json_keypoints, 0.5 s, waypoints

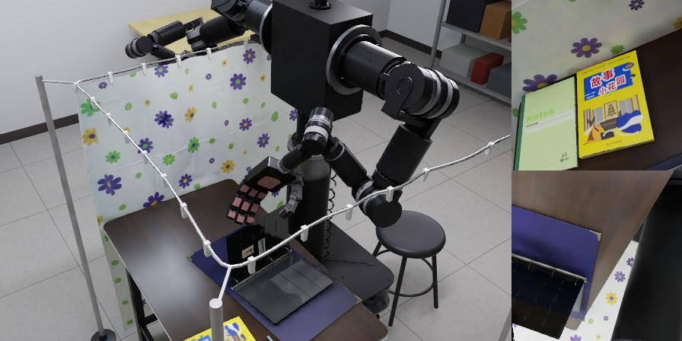R 171 -556 351, -1 -2 -100, -66 75 -1, 117, tips -37 85 167, 69 210 227, 65 238 202, 64 257 169. L 347 231 305, -29 23 -93, -80 47 36, 117, tips -32 -93 163, 58 -217 210, 48 -243 186, 44 -261 153. Camera 1128 1295 1386, -46 -68 -56, -83 56 0
{"right": {"points": [173.1, -553.9, 470.7, 216.6, -608.0, 351.2, 126.3, -504.9, 350.3], "thumb": [-37.1, 84.6, 166.9], "index": [68.7, 210.4, 226.9], "middle": [65.3, 238.3, 202.3], "ring": [64.0, 256.9, 169.4]}, "left": {"points": [381.6, 202.8, 416.7, 292.3, 262.9, 330.1, 402.4, 198.6, 280.2], "thumb": [-31.7, -92.7, 163.2], "index": [58.4, -217.1, 210.4], "middle": [48.0, -243.4, 185.7], "ring": [44.2, -261.0, 153.3]}}

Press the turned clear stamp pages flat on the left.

{"right": {"thumb": [-37.3, 84.5, 166.9], "index": [67.9, 210.2, 226.8], "middle": [66.0, 238.5, 202.4], "ring": [63.4, 256.7, 169.4]}, "left": {"points": [388.1, 224.2, 421.5, 297.8, 291.5, 341.6, 404.0, 226.8, 284.3], "thumb": [-31.1, -93.0, 163.1], "index": [58.3, -217.1, 210.4], "middle": [48.5, -243.4, 185.7], "ring": [44.2, -260.9, 153.3]}}
